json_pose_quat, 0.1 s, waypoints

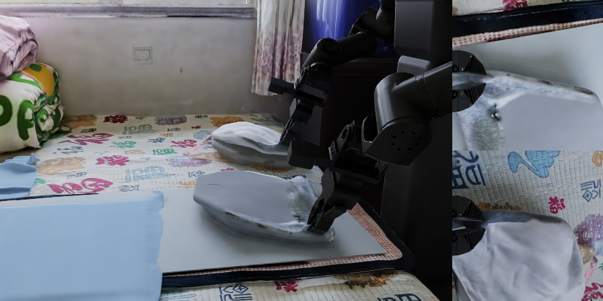R 273 -298 103, 31 -32 -90, -18 -95 27, 10. L 323 214 66, 25 -38 -89, -18 -92 35, 11. Camera 592 1034 494, -9 -95 -30, -100 10 0
{"right": {"position": [0.273, -0.298, 0.103], "rotation": [0.151, 0.972, -0.067, 0.168], "gripper": 0.010}, "left": {"position": [0.323, 0.214, 0.066], "rotation": [0.189, 0.970, -0.064, 0.140], "gripper": 0.011}}

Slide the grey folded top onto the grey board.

{"right": {"rotation": [0.147, 0.972, -0.064, 0.169], "gripper": 0.030}, "left": {"position": [0.323, 0.215, 0.066], "rotation": [0.189, 0.970, -0.065, 0.139], "gripper": 0.030}}
